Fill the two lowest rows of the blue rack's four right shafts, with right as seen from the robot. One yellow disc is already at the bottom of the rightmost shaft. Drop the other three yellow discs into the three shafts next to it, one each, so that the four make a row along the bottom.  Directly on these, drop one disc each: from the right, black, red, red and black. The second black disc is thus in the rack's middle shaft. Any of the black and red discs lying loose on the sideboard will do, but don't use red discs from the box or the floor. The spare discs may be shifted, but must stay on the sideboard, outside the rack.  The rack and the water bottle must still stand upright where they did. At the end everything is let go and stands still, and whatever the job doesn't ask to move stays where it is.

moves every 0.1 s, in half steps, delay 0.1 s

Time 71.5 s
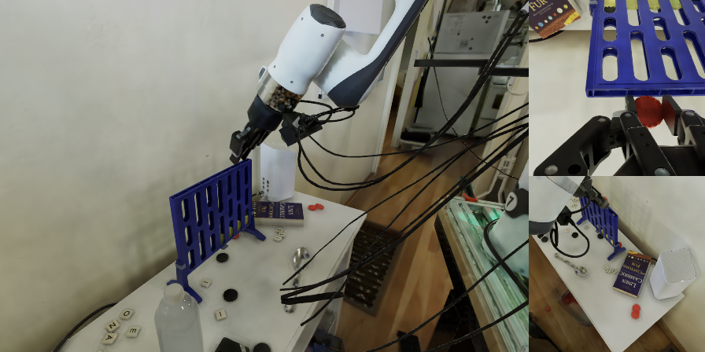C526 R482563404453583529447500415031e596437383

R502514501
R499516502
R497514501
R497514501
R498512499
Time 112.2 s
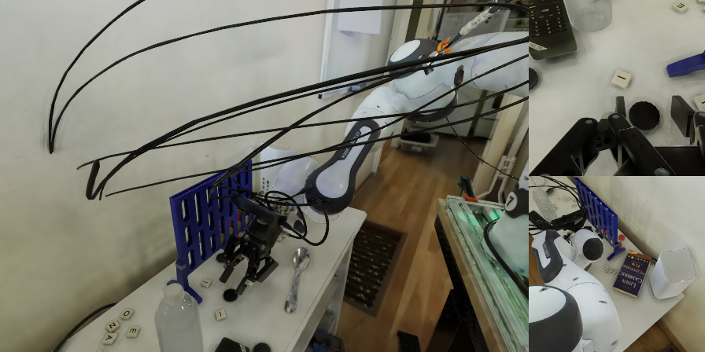C526 R480623360449563441424500565048e598519429

R500534496e476502490
R501528498e477496492
R501522498
R501516498
R502514501
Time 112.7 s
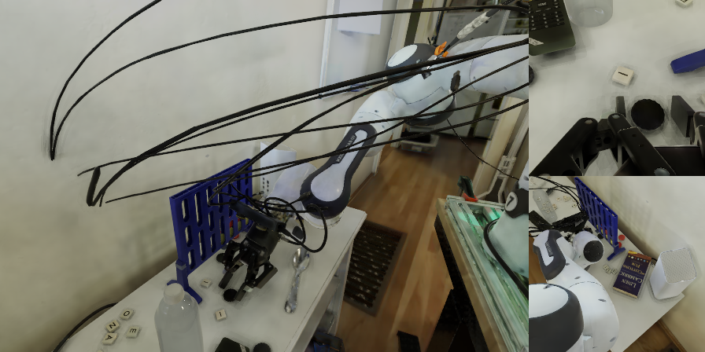C526 R480626359449563441424500565048e597522429

R504514502
R504512502
R504508502
R504504502
R505502504
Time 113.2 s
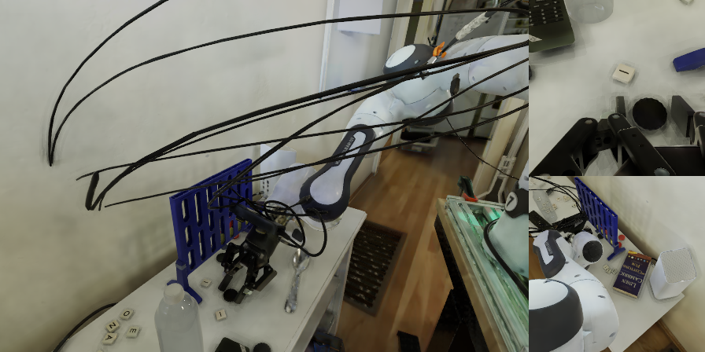C526 R480628359449563441424500565048e595522428

R505502504
R507502505
R507502505
R507502505
R505502504
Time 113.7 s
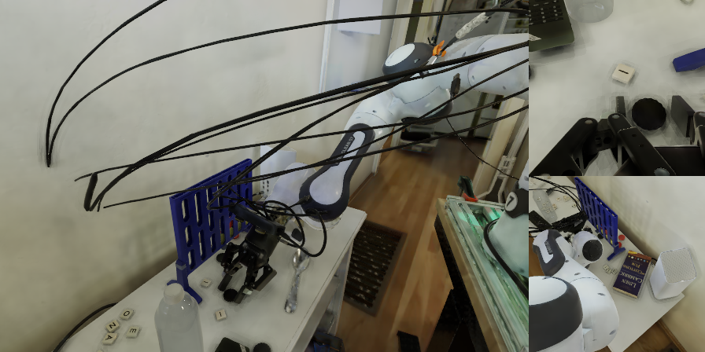C526 R480627359450564442424499565048e595521428

R506502502
R504502500
R505502498
R505502498
R505502498499500497460
R505502498499500497460
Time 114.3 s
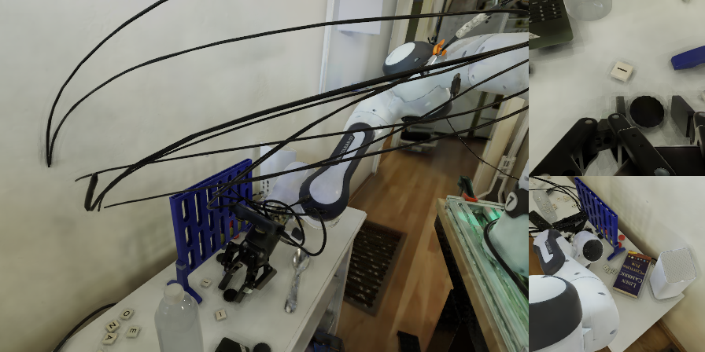C526 R480627360450564442424499565047e594520428

R503502499498500499460
R502496501498500499463
R500496500498500499469
R500496500498500499469
R499492502498500499469
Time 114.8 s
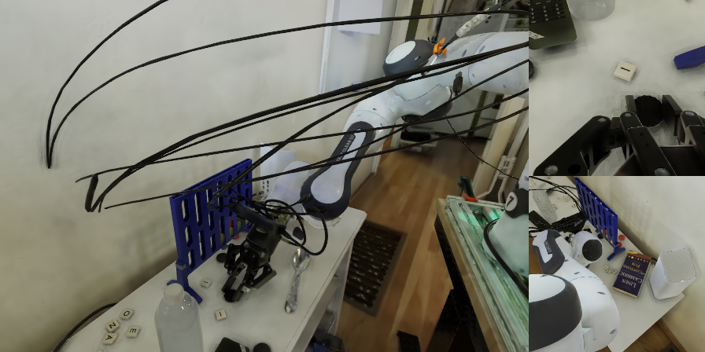C526 R481627359450565442424500565031e594519428

R501486503e499484502
R500478500497498501490e507486505
R500470496498496506490
R494432482499488513490
R490396467499482517490
R487380468511480511490
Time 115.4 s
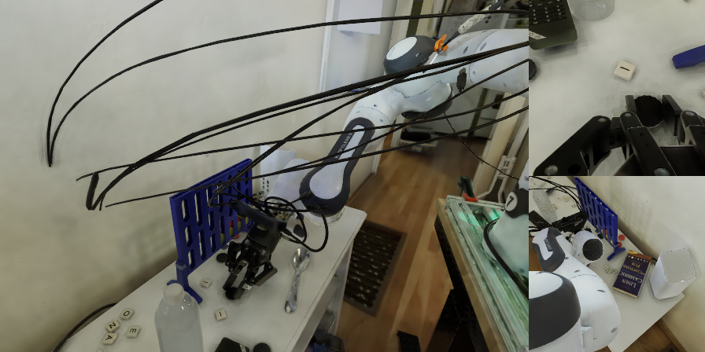C526 R481625359451565442423499564031e594515428

R489382474523482501490
R496394483538482492490e417290440
R497402488548486486490e400262403
R497404497558486481490
R501402507563486479490
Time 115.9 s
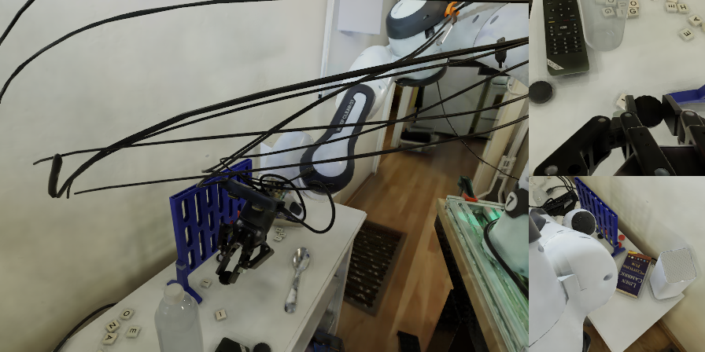C526 R479609355457573447417492556031e586493422

R509392524571482481490
R519386537578478481490
R534380554581468483490
R542376564583462483490
R548378571582452487490e570362347
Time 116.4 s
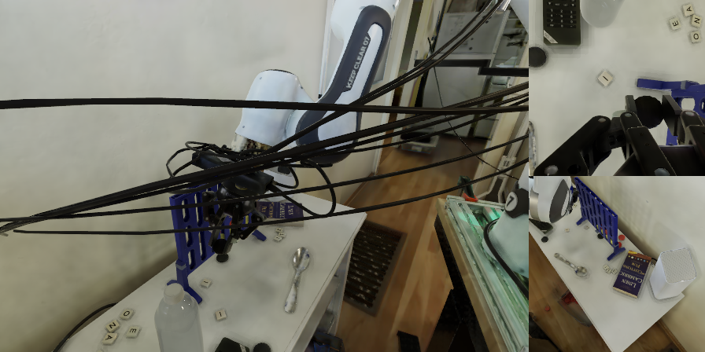C526 R477590359469593479409479537031e577456393

R552388577578446490490e577392372
R550402571573438492490
R548414566569430491490
R539428560566426489490
R531440555563422490490
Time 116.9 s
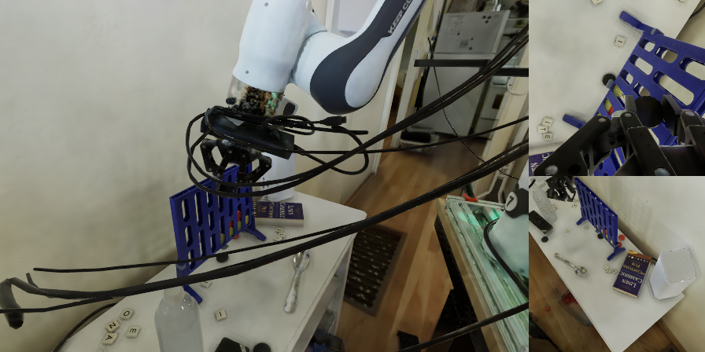C526 R480566372470594515404471494031e590436370

R518456549560420491490
R509470545559418490490
R496494544553414488490
R484516543547412487490
R473542537537418485490
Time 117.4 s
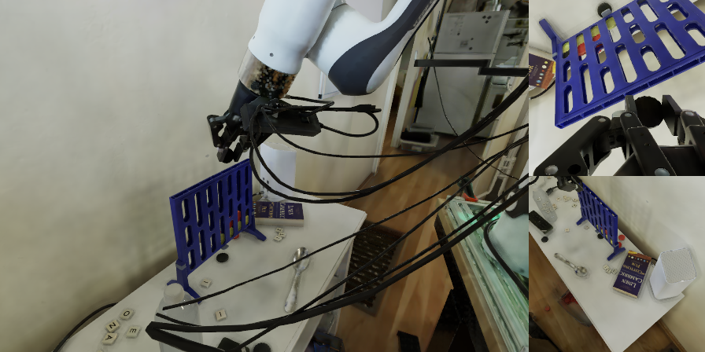C526 R479554383459585534419483444031e597432365

R466560533528428486490
R465568520517446486490
R468570508508458486490
R475564498503470488490
R482554492499478491490
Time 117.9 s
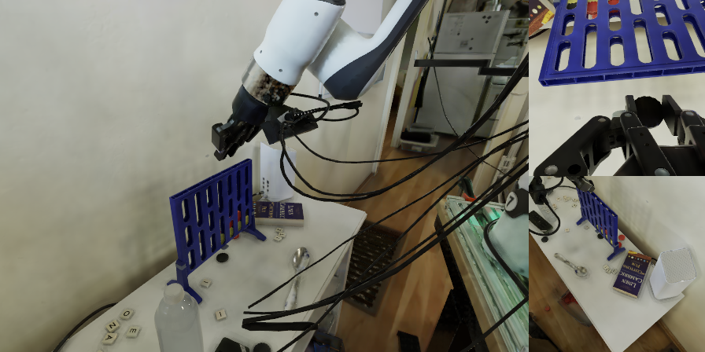C526 R476556390452581534440498420031e594434369

R487546490499484493490
R491542490499486493490
R493540491499486493490
R495542491499486493490
R495540491496488494490
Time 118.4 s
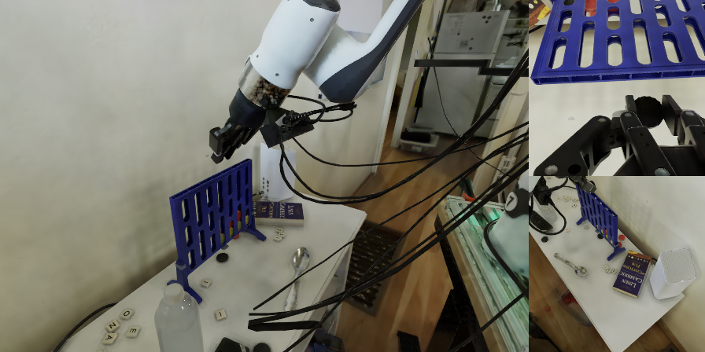C526 R474557390452581533443500418031e592435371

R497534492496492494490
R498522495497496497490
R498508495
R500498496
R501492498
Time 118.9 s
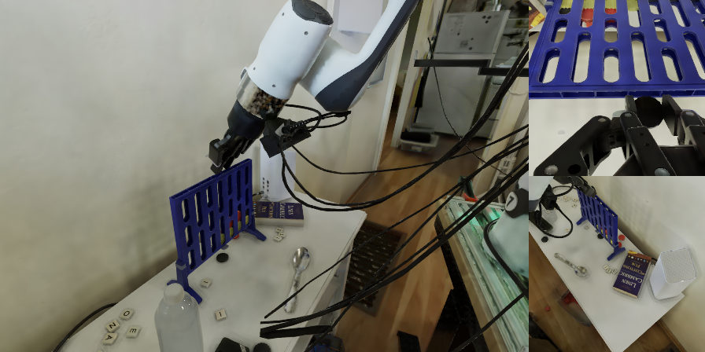C526 R474563389453583529447500415031e589437374

R504492502
R506494502
R507494503
R506494502
R506494502
R506496502
R506496501
R506498501
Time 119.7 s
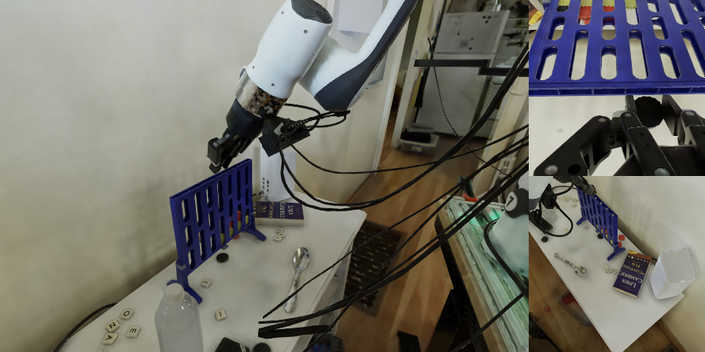C526 R473562389452583529447500415031e589437374

R506500501
R506500501
R506502501
R504502502
hold
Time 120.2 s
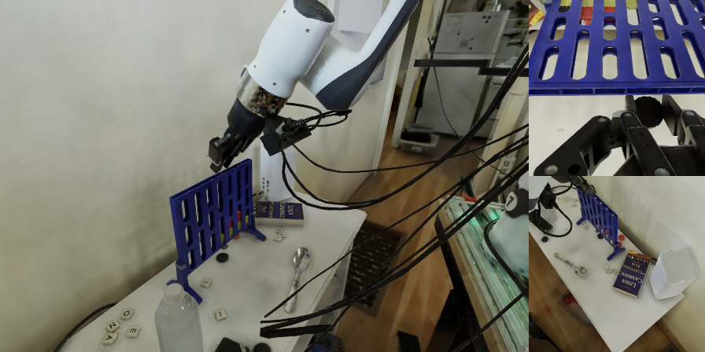C526 R474562389452583529447500415031e590437374

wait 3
R498506504
R498514504
R498520504
R497524503
R495524502
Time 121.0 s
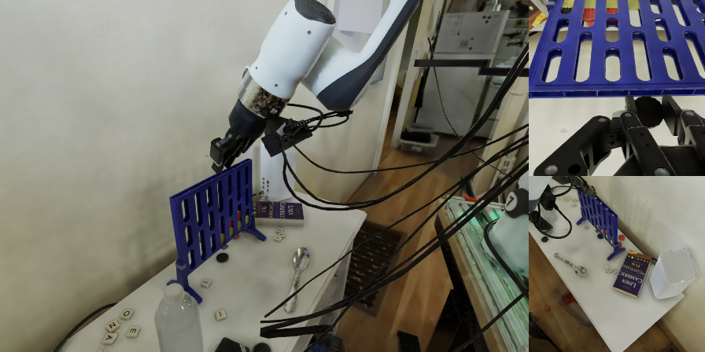C526 R475562389453583530447500415031e590437374

R491526501
R490522498
R488520497
R486516496
R486514496
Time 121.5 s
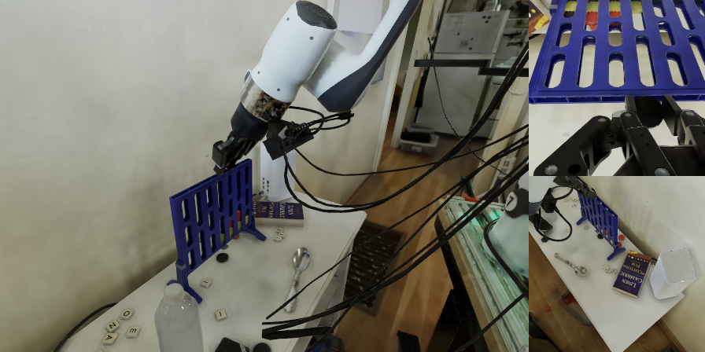C526 R475564390453583530446500416031e589437374

R486514496
R486514496
R486514498
R486510498
R490508498
R494508498
R501506498
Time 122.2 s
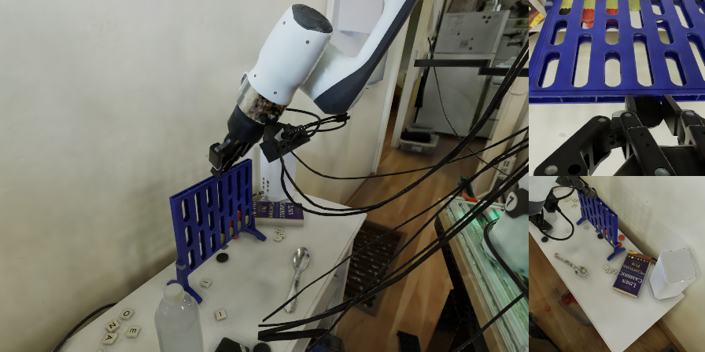C526 R473565390452583530447500415031e588438375

R503506499
hold
R502492501
R502492501
R502492501
R502492501
R502492501
R503492499
R503492499500500500519
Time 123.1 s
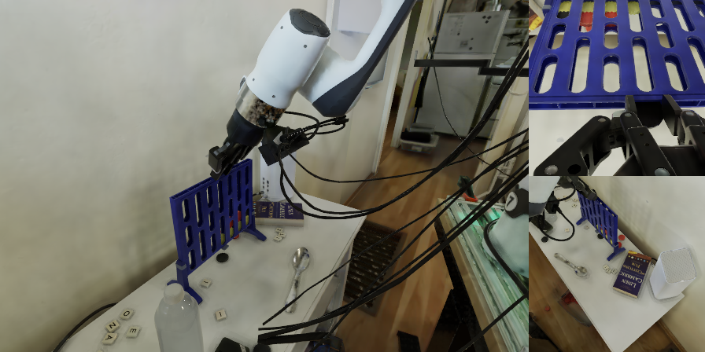C526 R473567389453583530447500415031e587439376

R503492499500500500519
R503494499500500500519
R504498500500500500512
R505500498
R505502498
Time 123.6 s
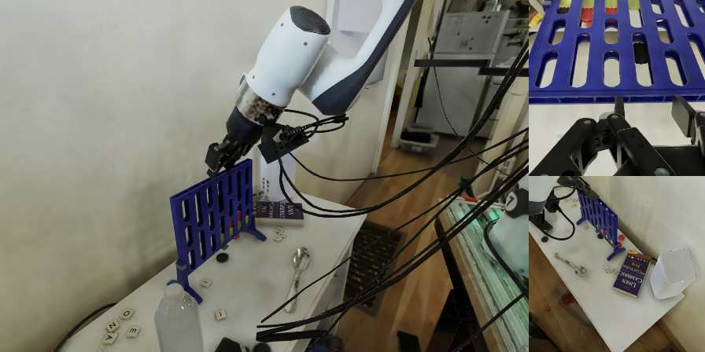C526 R473565390452583530447500415050e587439375

R505502498
R503502497
hold
hold
hold
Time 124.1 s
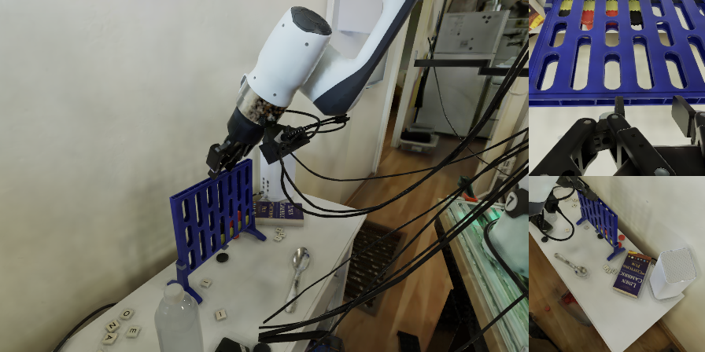C526 R474566390453583530447500415050e587439375

hold
R500498500
R500496500
R506488496
R512482492498500499500
R528462481497498497500
R542444472496496494500
R555428467497496492500
R564420468499496493500
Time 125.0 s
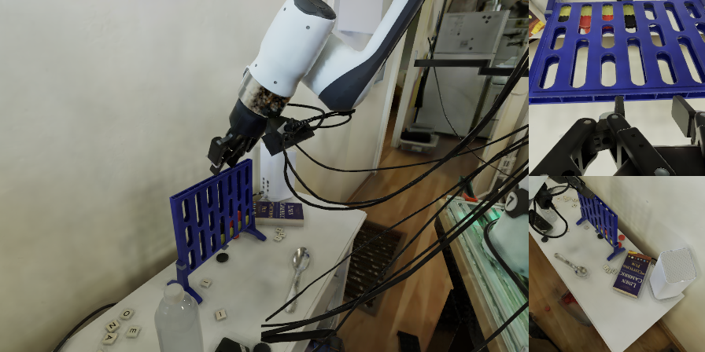C526 R476561386454585528445498416050e592436371

R563428475501496494500
R558440481502496494500
R545458491502496494500
R532472496
R519486502
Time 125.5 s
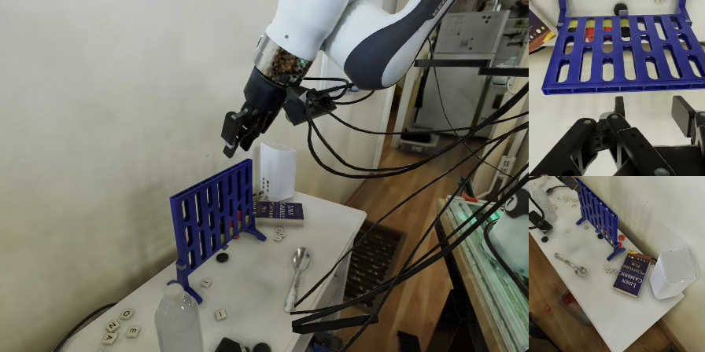C526 R484549381457586527445499416050e604429360

R511494505
R504500506
R499500506
R496500505
R496498505
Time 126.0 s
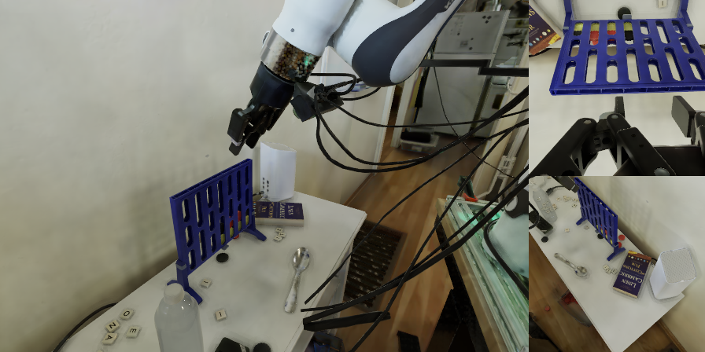C526 R487548381458587527445500416050e607428357

R494498504
R495498502
R494498499
R494500499
R496500498
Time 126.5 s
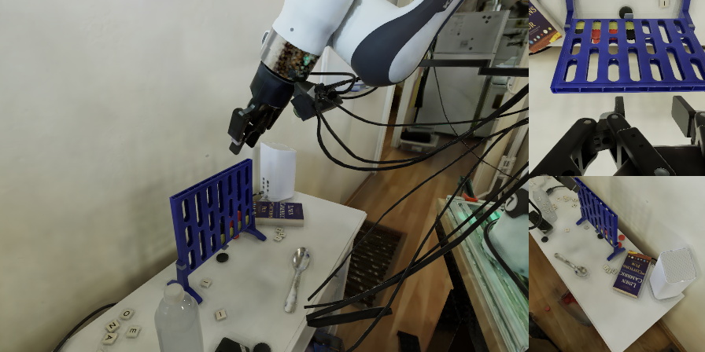C526 R487548381458587527447500415050e607428357

R496500500
hold
hold
hold
hold
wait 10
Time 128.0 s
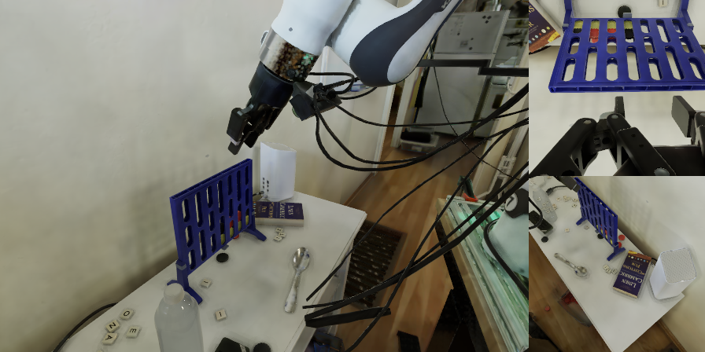C526 R486548381458587526447500415050e606428358

hold
hold
hold
hold
hold
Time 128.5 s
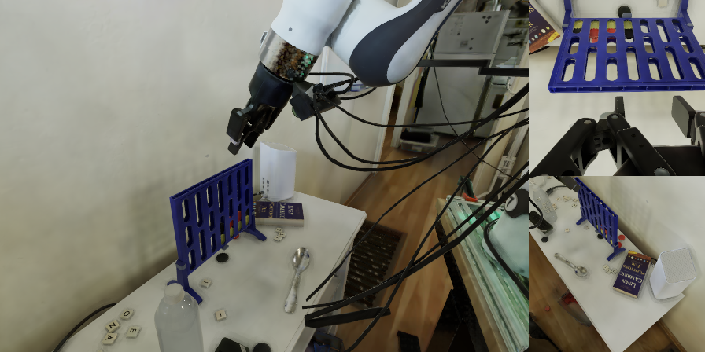C526 R486548381458587526447500415050e606428358

done
